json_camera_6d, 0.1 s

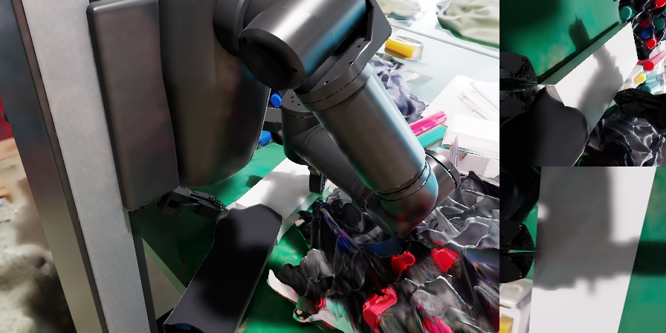R 162 60 1113, 12 71 70, 41 -67 62, 0. L -56 101 1082, 79 30 54, 35 50 -79, 2. Camera 716, 0 -82 -57
{"right": {"position": [0.162, 0.060, 1.113], "rotation": [-0.906, -0.211, 0.366, 0.407, -0.674, 0.617], "gripper": 0.000}, "left": {"position": [-0.056, 0.101, 1.082], "rotation": [0.510, -0.811, -0.288, 0.351, 0.502, -0.790], "gripper": 0.002}}

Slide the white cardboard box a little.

{"right": {"position": [0.156, 0.060, 1.116], "rotation": [-0.923, -0.190, 0.335, 0.370, -0.681, 0.632], "gripper": 0.000}, "left": {"position": [-0.054, 0.099, 1.085], "rotation": [0.514, -0.808, -0.288, 0.348, 0.504, -0.791], "gripper": 0.000}}
